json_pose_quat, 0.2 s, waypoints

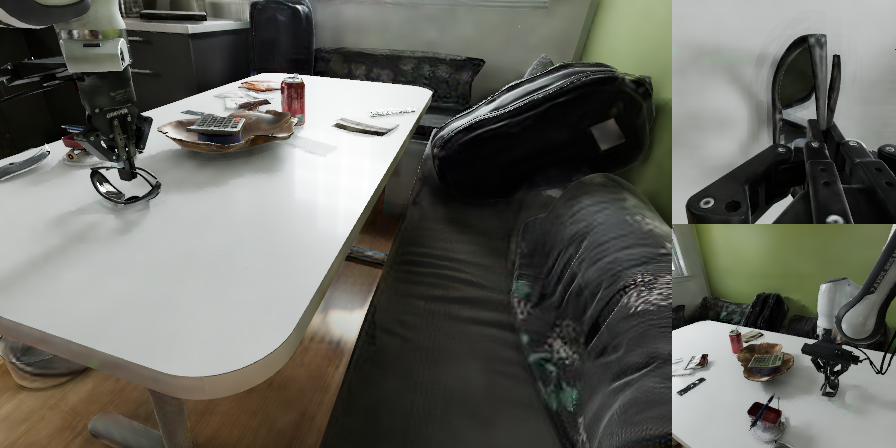R 505 153 49, 0 -1 -100, 94 33 -1, 9. Camera 269 -507 322, 66 55 -51, 66 -75 4
{"arm": {"position": [0.505, 0.153, 0.049], "rotation": [0.001, 0.577, 0.817, -0.004], "gripper": 0.009}}

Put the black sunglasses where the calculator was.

{"arm": {"rotation": [0.001, 0.576, 0.817, -0.004], "gripper": 0.049}}
